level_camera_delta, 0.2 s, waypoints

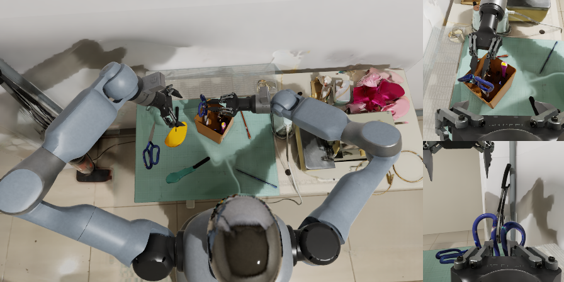R -33 1081 473, -98 20 5, 6 5 100, 22. L -109 983 408, 49 87 6, 12 0 -99, 103. Camera 1267, -1 96 29, 100 1 0

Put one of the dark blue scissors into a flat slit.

R501507499499501500478 L500500500500500500500
